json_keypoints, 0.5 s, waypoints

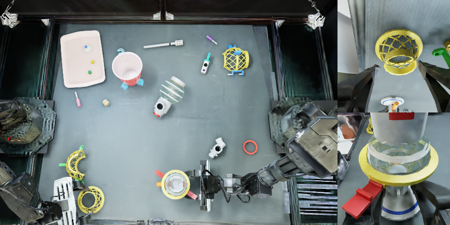R -194 -46 36, 3 97 -26, 100 -3 0, 32. L -244 230 46, 6 -26 -96, 96 27 -1, 59. Camera -207 -15 934, 27 -1 -96, 0 -100 1
{"right": {"points": [-197.4, -161.6, 67.4, -220.2, -45.0, 36.4, -168.4, -46.4, 36.4]}, "left": {"points": [-251.2, 261.2, 161.1, -205.6, 240.3, 45.1, -281.6, 218.9, 46.0]}}

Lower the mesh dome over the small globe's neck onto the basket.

{"right": {"points": [-196.2, -161.5, 66.6, -203.7, -45.2, 36.2, -183.7, -45.7, 36.1]}, "left": {"points": [-250.7, 260.5, 156.4, -203.8, 240.6, 40.7, -280.2, 218.4, 40.9]}}
